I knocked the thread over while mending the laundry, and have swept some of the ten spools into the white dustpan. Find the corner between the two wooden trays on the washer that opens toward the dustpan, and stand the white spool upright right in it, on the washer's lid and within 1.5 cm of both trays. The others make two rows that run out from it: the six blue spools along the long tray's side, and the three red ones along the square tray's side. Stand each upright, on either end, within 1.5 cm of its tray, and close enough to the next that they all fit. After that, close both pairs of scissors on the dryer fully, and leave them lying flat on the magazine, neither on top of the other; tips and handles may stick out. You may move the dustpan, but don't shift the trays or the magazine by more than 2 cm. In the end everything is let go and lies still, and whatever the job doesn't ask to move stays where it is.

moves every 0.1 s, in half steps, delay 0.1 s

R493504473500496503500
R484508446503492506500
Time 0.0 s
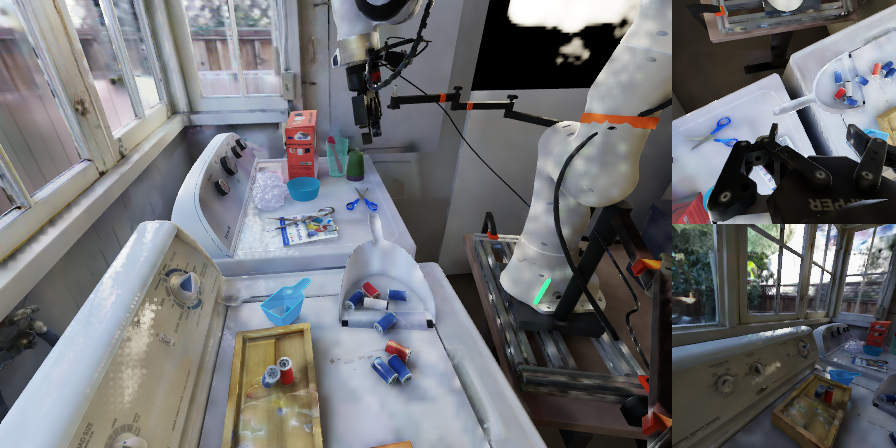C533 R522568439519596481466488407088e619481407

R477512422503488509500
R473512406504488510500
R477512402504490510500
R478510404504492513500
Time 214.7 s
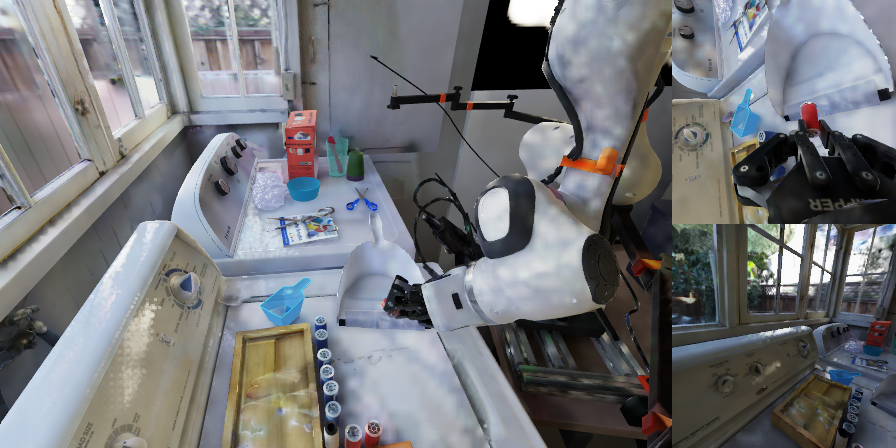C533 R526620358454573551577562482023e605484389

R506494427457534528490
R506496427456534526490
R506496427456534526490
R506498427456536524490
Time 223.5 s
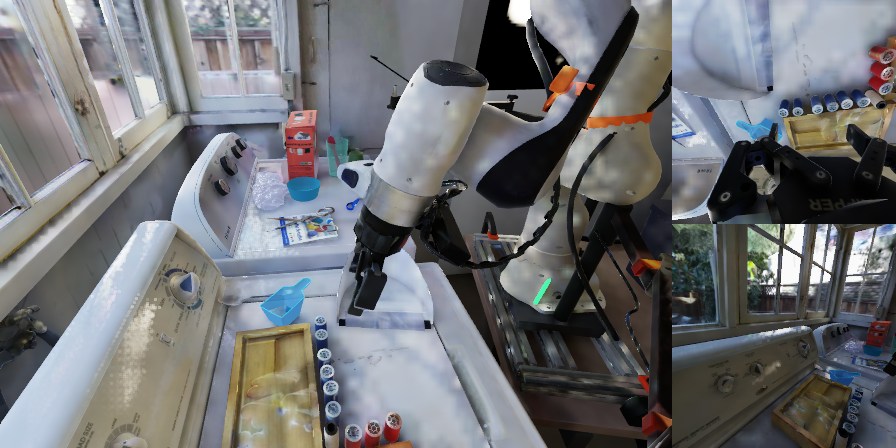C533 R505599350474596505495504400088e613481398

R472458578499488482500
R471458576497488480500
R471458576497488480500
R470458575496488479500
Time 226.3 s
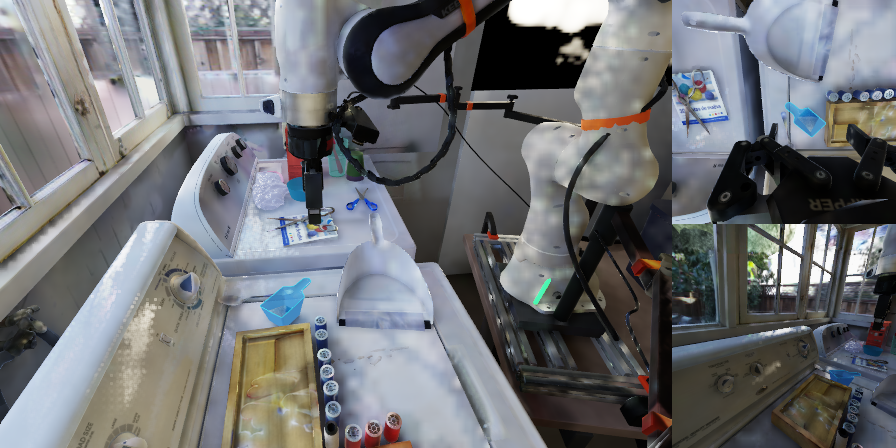C533 R489583383501600500509500400088e604483401

hold
hold
hold
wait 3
R498512527500502500475
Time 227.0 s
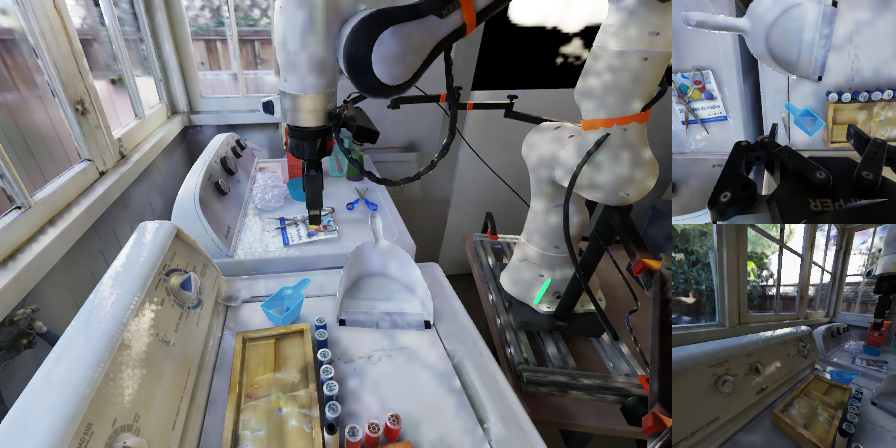C533 R489583383501600500509500400088e603483401

R495524552500502500475
R492536575500502500477
R491544588501502501487
R486546589
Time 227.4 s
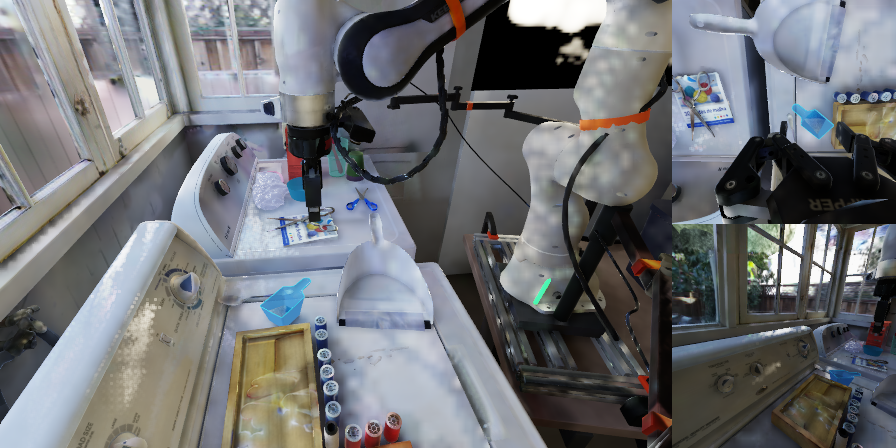C533 R489585390502600500508500400065e602483402

R485546588
R484546586
R484544583500500506500
R484544583
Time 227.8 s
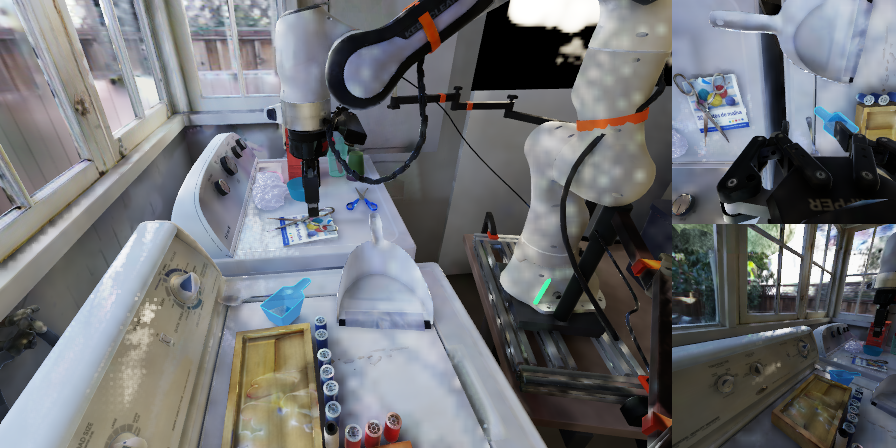C533 R488591403503600501507500400063e599484404

R484544583
R484546583500500506500
R484546583
R481546583500502506500
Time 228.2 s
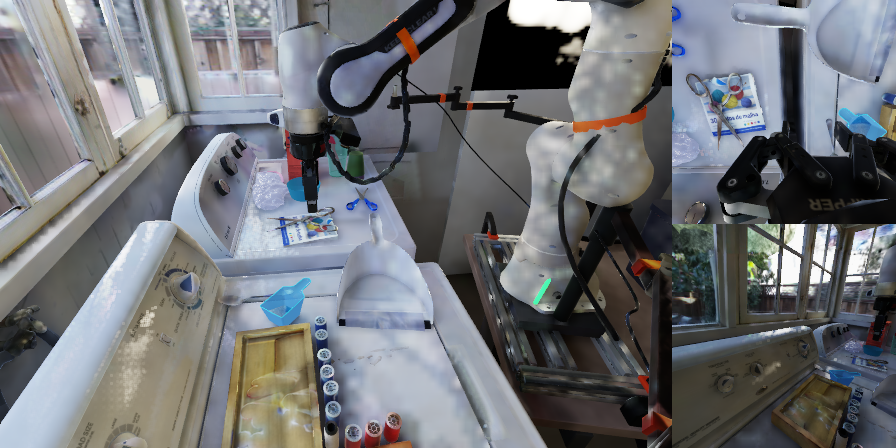C533 R487596417503600500506500400063e596485405

R481544583
R477544585
R475544586
R472544586
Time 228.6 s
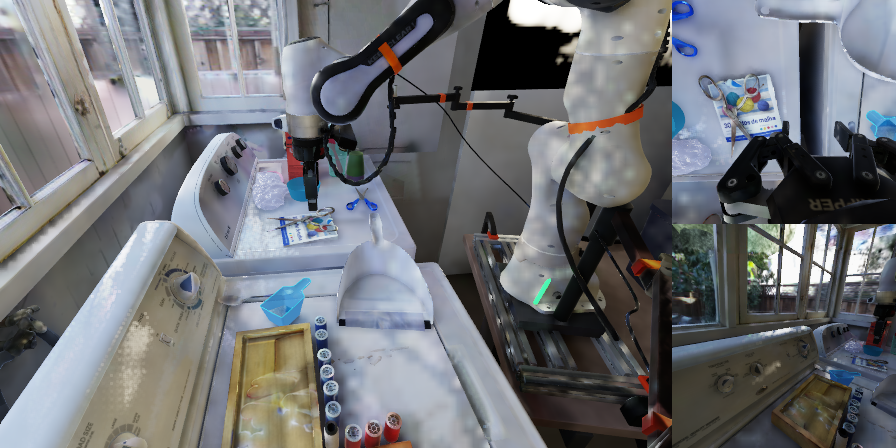C533 R486603429503600500505500400063e591486407

R472544586500500506500
R472546586
R472546586503502506500
R474548587
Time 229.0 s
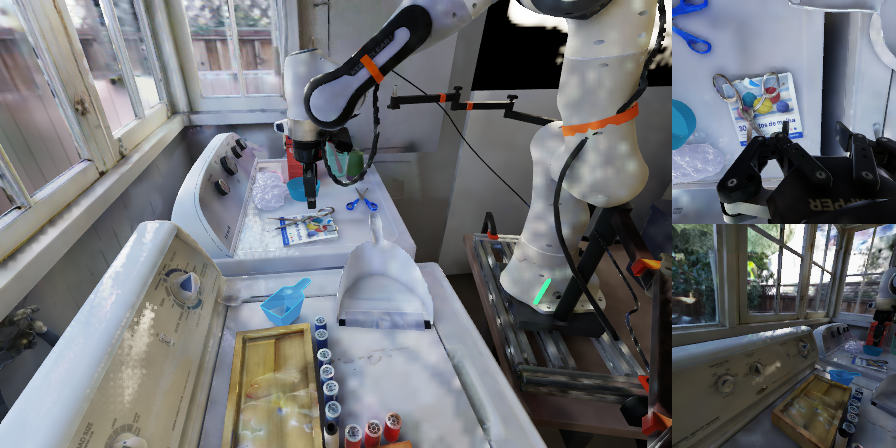C533 R484609442502600499504499400063e585489410

R472550586
R472552586
R472554583
R475540563503500503500
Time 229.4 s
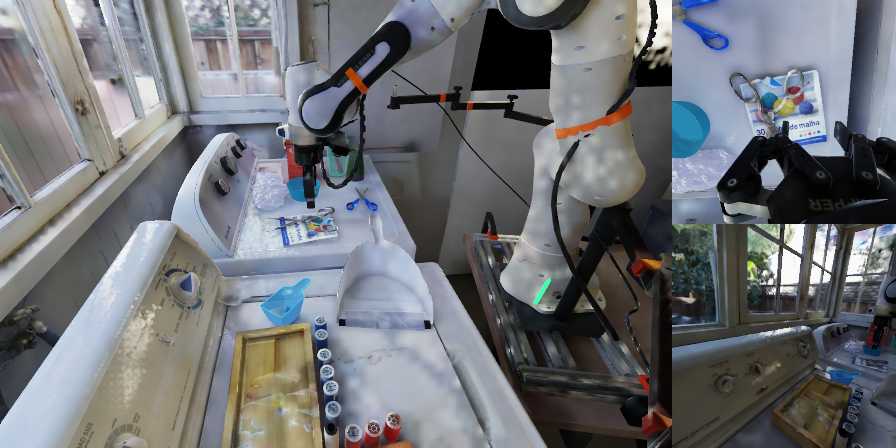C533 R483616454502600499503499400063e579493413

R475538555
R477534548
R478534544503500506500
R481530541503500506500
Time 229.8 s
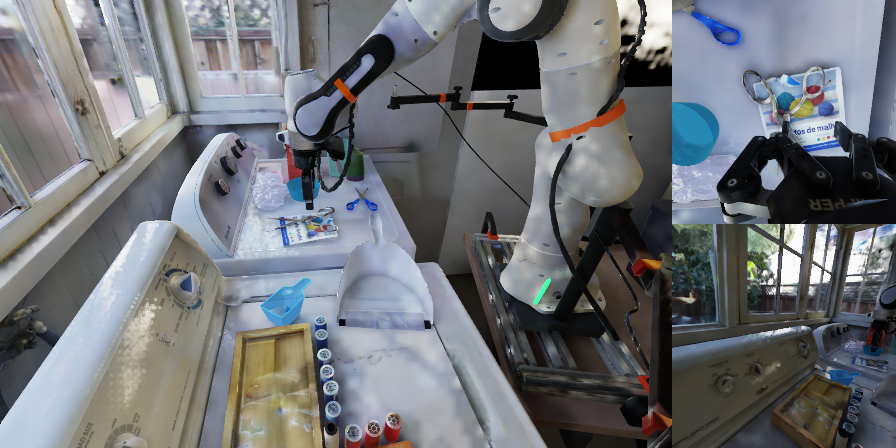C533 R481621461503600498502498400063e573497415

R484528535503500506500
R484526527506500506500
R484522521506500506500
R486522517504500504500
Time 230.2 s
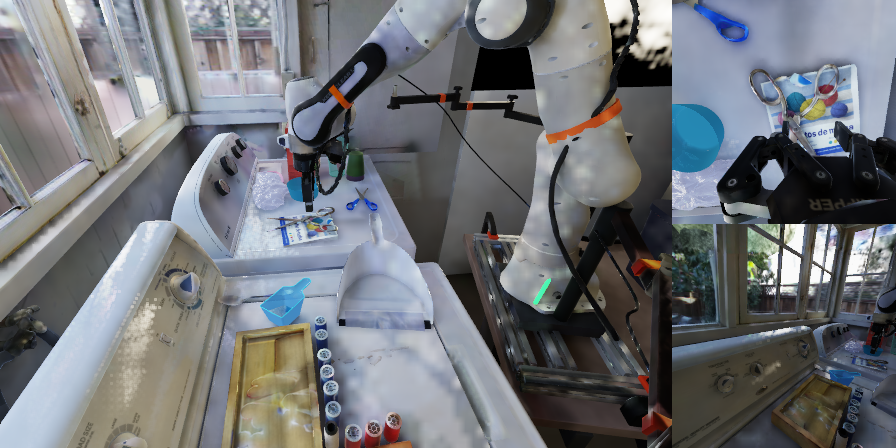C533 R481625465503600498502498400063e570499417

R487520518504500504500
R487520518503500506500
R489518520503500506500
R489514517503498506500
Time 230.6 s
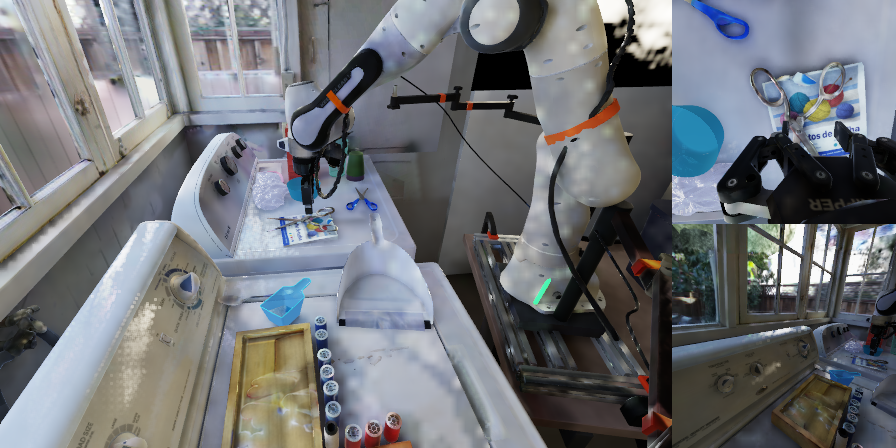C533 R481628466503600498501498400063e569501418

R487508513504498504500
R487504510506498506500
R487502507506498506500
R490502507504498504500
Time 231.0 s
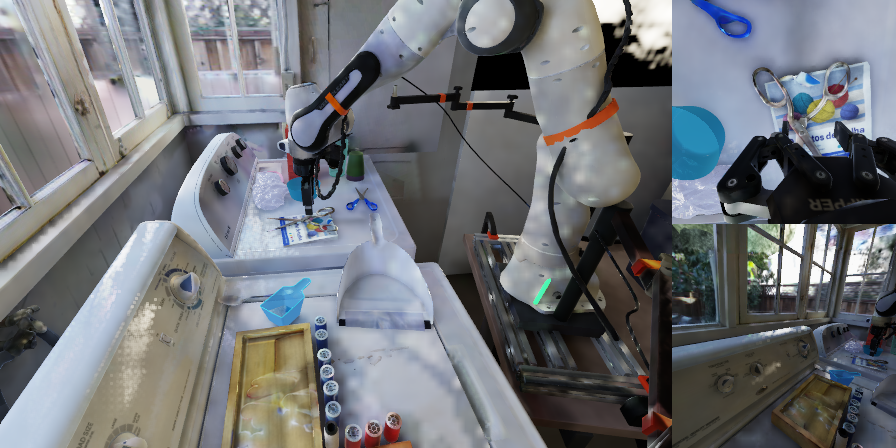C533 R480629467503600498501498400063e568502418

R490502507504498504500
R493502504
R494502503
hold
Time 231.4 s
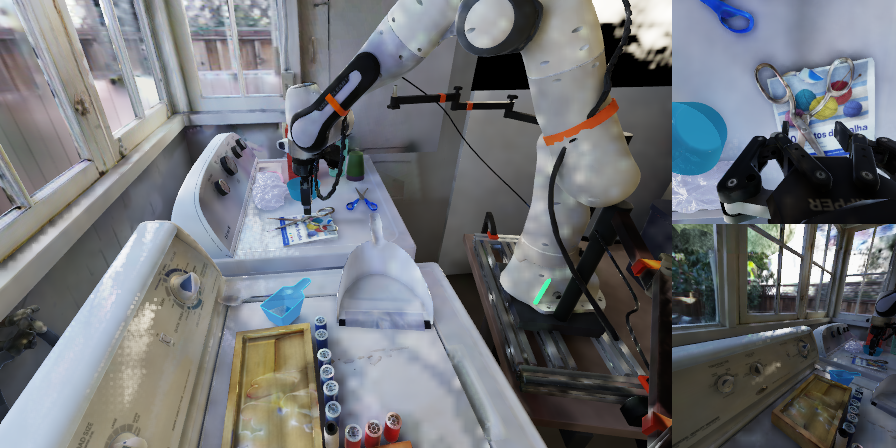C533 R479629468501600500502500400063e568502418

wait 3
R504500501
R504500501
R504500501
R504500501
R504500501
R506518503500504500500
R507532504
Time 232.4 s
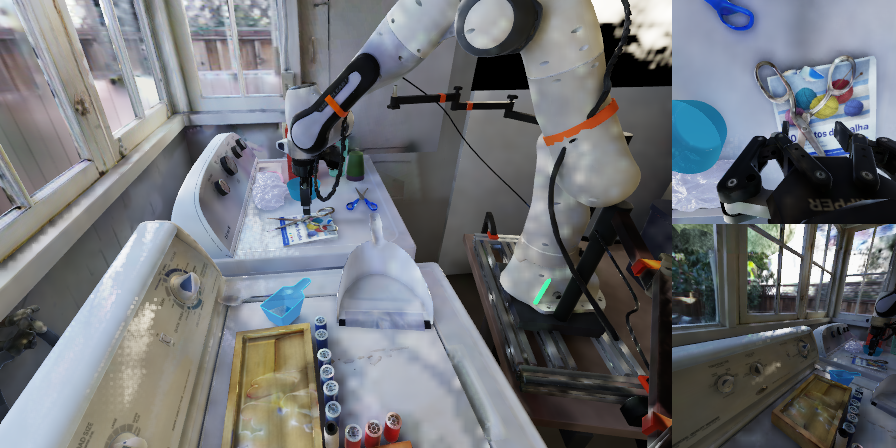C533 R479630468501600500502500400063e567502418

R504534504
R501538501
R499534501
R496530499
